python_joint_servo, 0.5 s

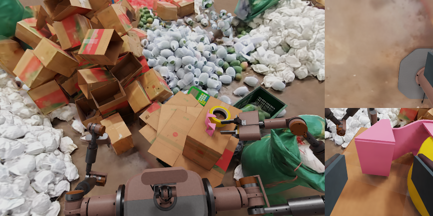R joints 92 29 -55 -111 -11 -59 142, 301 -306 1130, 23 84 -48, 96 -29 -4, 51. L joints -114 -84 104 -110 -14 131 -20, 449 418 661, 0 1 -100, 1 -100 -1, 78. Camera -119 12 1940, 56 -3 -83, -6 -100 -1
right.servo_j([1.599, 0.498, -0.957, -1.945, -0.187, -1.028, 2.484])
right.gripper.move(0.051)
left.servo_j([-1.984, -1.472, 1.812, -1.920, -0.236, 2.287, -0.345])
left.gripper.move(0.078)

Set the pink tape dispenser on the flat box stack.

right.servo_j([1.499, 0.551, -0.931, -2.057, -0.181, -0.836, 2.446])
right.gripper.move(0.048)
